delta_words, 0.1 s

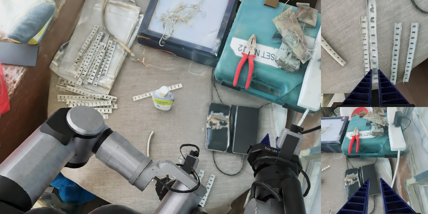R 286 811 123, 24 64 73, 95 0 -31, 24. L 48 986 -9, 4 99 11, 92 1 -40, 14. Camera 1037, 0 97 25, 100 0 0

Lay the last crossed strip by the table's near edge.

R right 0 tipaway 0 open 1 L left 1 down 7 near 27 cw 1 close 14
